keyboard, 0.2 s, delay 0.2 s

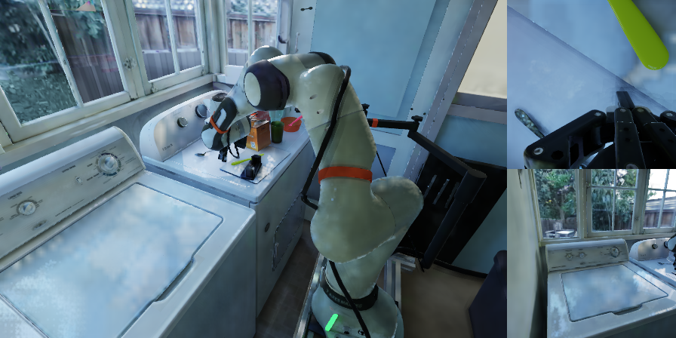R -133 628 1024, -6 95 31, -10 30 -95, 0. Camera 647, 0 55 83, 100 0 0

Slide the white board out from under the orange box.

-
